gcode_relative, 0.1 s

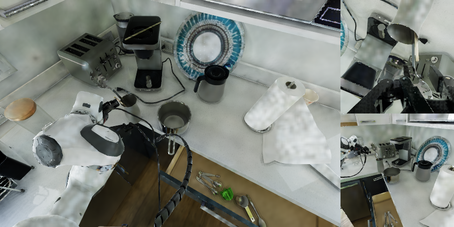R 556 216 259, 81 1 -58, -29 88 -38, 34. Camera 175 -42 763, 56 3 -83, 4 -100 0

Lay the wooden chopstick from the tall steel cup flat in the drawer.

G91 G1 X0.1 Y0.2 Z0.4 A0.0 B0.0 C0.0 S34.1
